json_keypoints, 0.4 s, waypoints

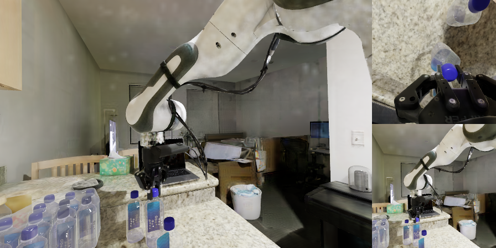R 568 34 198, -1 0 -100, -13 99 0, 31. Camera 111 324 434, 71 -70 1, -70 -71 -2
{"arm": {"points": [569.9, 33.6, 318.0, 571.9, 8.4, 197.9, 565.0, 59.4, 198.1]}}

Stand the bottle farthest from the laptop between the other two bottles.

{"arm": {"points": [562.7, 56.7, 301.6, 563.4, 46.6, 181.6, 560.7, 66.7, 181.6]}}
